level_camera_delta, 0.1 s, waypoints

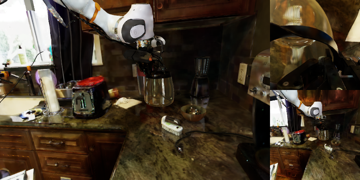R 64 144 753, 9 93 37, -79 -16 59, 11. Camera 369, -2 27 96, 100 6 0

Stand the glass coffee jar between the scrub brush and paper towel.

R511557541500496501489
